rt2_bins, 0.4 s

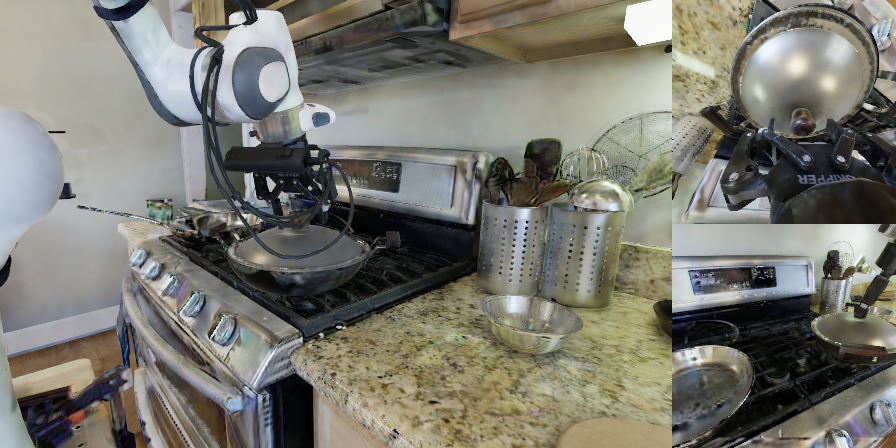R 480 114 156, 33 18 -93, -50 87 -1, 88. Camera 93 -455 297, 62 75 -21, 77 -64 0

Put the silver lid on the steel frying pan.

0 129 128 127 128 128 128 0
